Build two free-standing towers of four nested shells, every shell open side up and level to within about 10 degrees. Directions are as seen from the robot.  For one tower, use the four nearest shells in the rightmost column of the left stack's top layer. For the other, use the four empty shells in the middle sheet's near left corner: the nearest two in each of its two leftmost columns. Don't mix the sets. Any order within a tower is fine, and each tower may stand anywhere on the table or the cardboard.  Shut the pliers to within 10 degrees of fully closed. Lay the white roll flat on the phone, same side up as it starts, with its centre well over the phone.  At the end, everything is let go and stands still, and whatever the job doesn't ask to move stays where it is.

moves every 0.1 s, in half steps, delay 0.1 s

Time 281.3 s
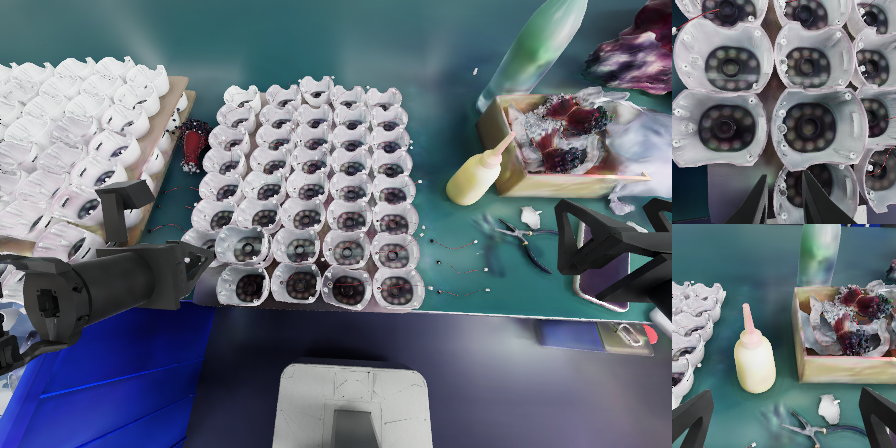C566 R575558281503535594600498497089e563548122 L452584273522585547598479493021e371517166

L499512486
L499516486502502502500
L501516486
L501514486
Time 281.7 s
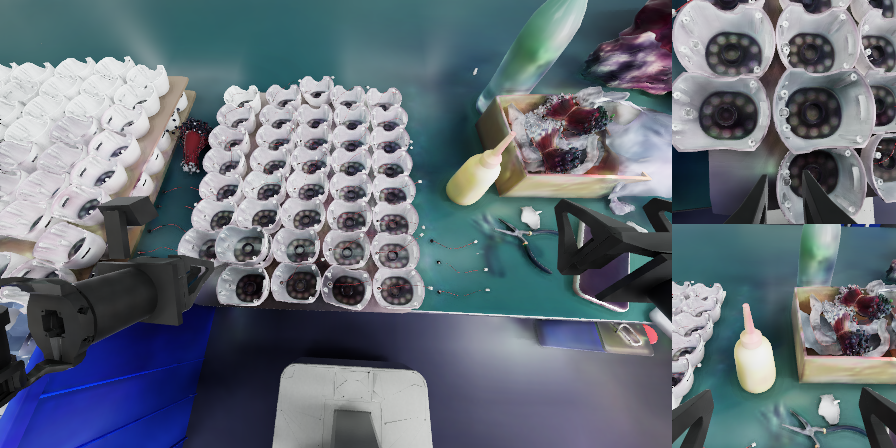C566 R575558281503535594600498497089e563548122 L452586270521585548598481491021e371517165

L500510490500500502500
L500512490
L502512490
L500508494
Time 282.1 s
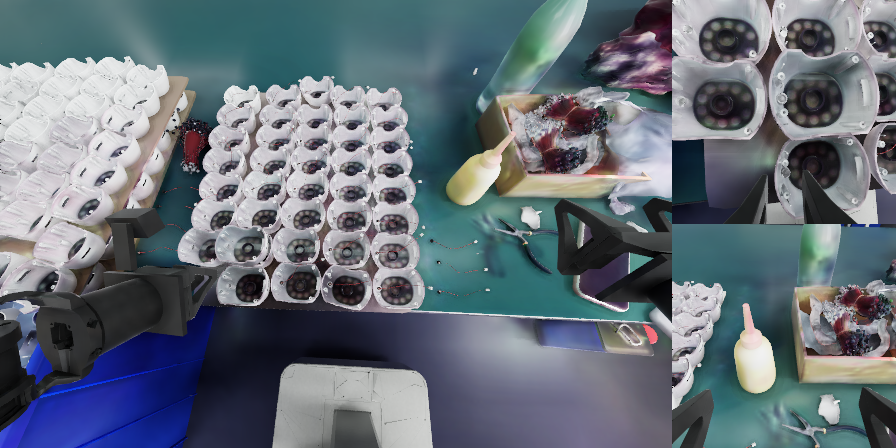C566 R575558281503535594600498497089e563548122 L453588268520585548598482491021e371516164

L500504498
hold
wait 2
L500510500502500502500
L498522500
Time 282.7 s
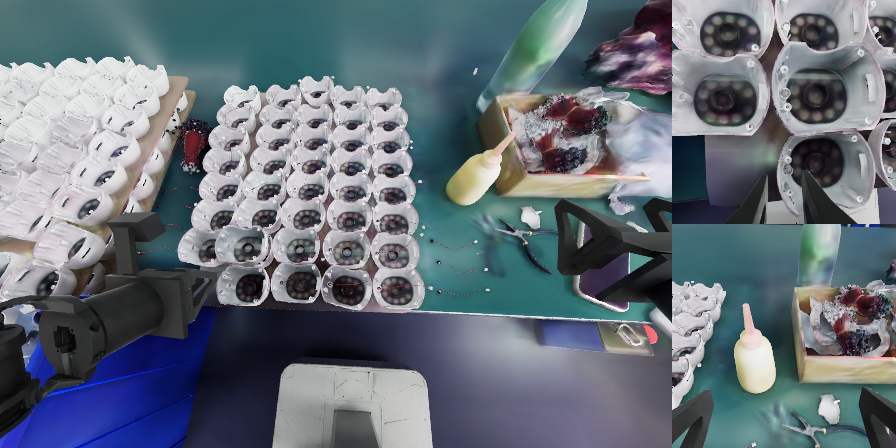C566 R575558281503535594600498497089e563548122 L452589267519585549598483491021e371516163

L502536498
L504542500
L504528504
L502514504
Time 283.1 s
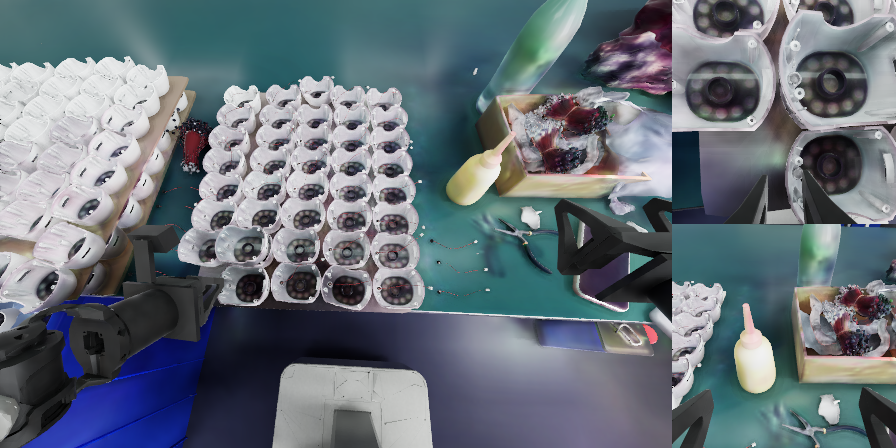C566 R575558281503535594600498497089e563548122 L452596266519586548598484490021e372518163

L502504504500500500479
L502500504500500500479
L502498502500500500493
hold
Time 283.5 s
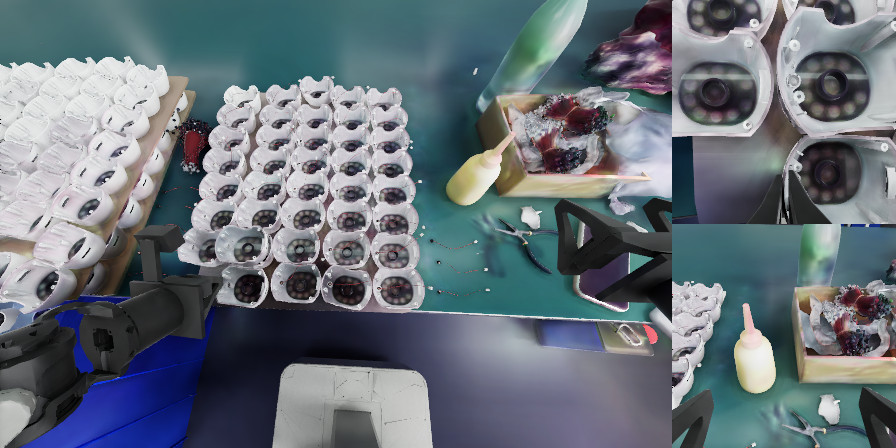C566 R575558281503535594600498497089e563548122 L453597267519585549598483490004e373520163

hold
hold
L496486494
L492470490
L492430490500504498497
